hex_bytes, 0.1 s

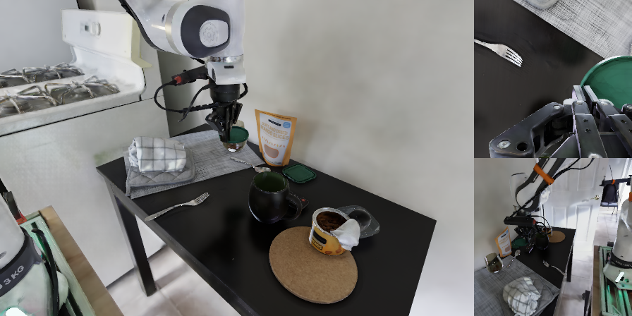R -29 315 608, -1 100 4, 56 -3 83, 2. Camera 480, 1 53 85, 100 -1 0

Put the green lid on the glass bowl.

8DA8AD804800800800FEB
